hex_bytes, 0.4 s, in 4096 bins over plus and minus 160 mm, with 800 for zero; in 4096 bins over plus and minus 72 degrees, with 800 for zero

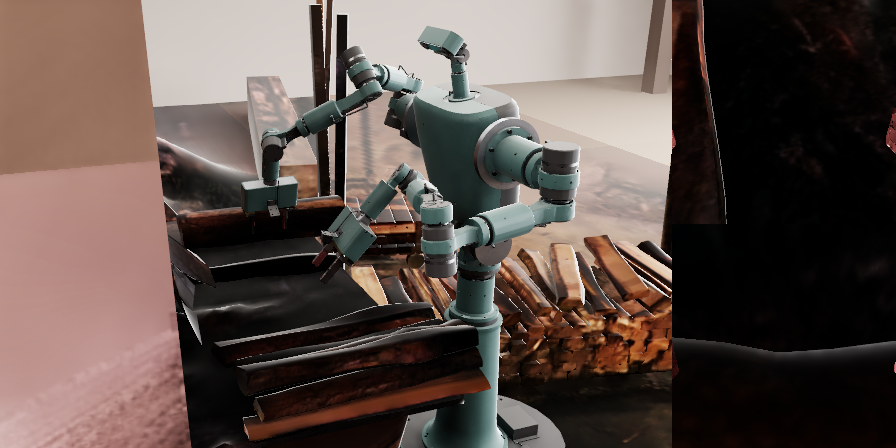R -192 761 2064, -8 98 21, -92 1 -38, 86. L -32 699 1617, -63 77 -13, -22 -1 98, 86. Camera 823, 0 34 94, 100 0 0

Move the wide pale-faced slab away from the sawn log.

992936589773810561000800800800800800800005
